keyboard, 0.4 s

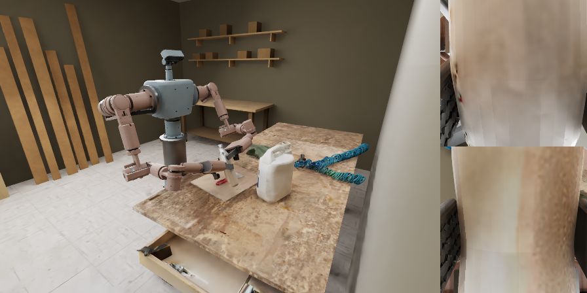R 38 507 1066, 71 30 64, -70 44 57, 54. L 22 461 1083, -56 15 -81, 69 -45 -56, 54. Camera 662, 0 34 94, 100 0 0

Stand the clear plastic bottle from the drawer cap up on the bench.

R> a7 f1 w6 i12 j15 x21 L> d6 r2 s6 i12 j15 x12
